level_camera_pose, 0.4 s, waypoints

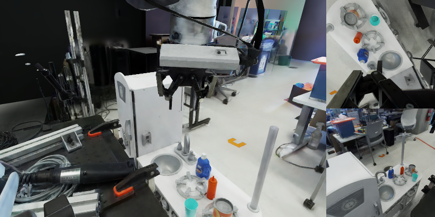R 52 190 441, -3 98 20, -100 -4 2, 61. Camera 647, 0 41 91, 100 0 0
R513548360497598520400496502061

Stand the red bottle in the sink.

R532585373488597521412500453062
